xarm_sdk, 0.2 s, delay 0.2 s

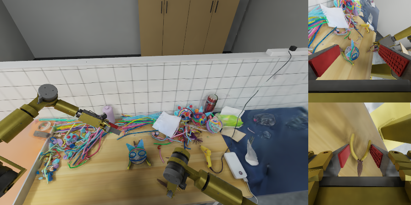R 320 -106 39, -2 -1 -100, -86 51 1, 48. L 533 176 255, -4 -81 -59, -76 -36 54, 83. Base. Camera 63 0 883, 74 -1 -67, -1 -100 1
right.set_servo_cartesian([320.0, -106.5, 39.4, 179.4, -0.8, -120.8])
right.set_gripper_position(491)
left.set_servo_cartesian([533.1, 175.6, 255.2, 137.5, -37.1, -36.0])
left.set_gripper_position(850)
base.move(0.0, 0.0, 0.0)

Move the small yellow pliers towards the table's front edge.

right.set_servo_cartesian([329.8, -87.4, 34.1, 179.8, -0.6, -141.6])
right.set_gripper_position(384)
left.set_servo_cartesian([533.2, 175.5, 255.4, 137.5, -37.1, -36.0])
